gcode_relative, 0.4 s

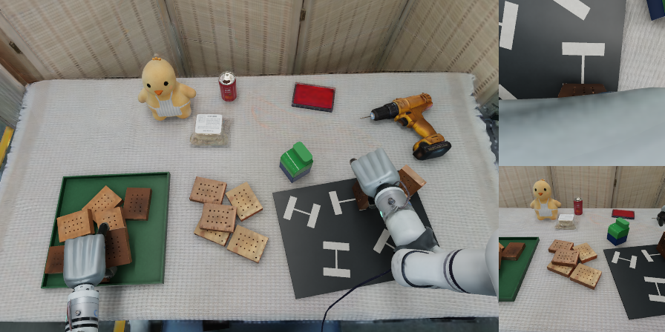R 489 -302 117, -1 7 -100, 99 17 0, 91, tips -23 73 143, -26 152 150, -37 81 95, -41 87 70, -53 92 57. L 364 327 71, 35 -14 -93, 93 16 33, 85, tips 0 74 139, 12 150 148, 23 82 97, 37 84 82, 59 86 88. Camera 197 -27 902, 41 1 -91, -3 -100 -2

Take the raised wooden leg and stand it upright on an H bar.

T1 G91 G1 X-19.5 Y41.3 Z11.4 A14.7 B0.1 C0.9 S96.1
T2 G91 G1 X1.1 Y-53.3 Z16.2 A-2.4 B1.4 C-13.9 S41.0
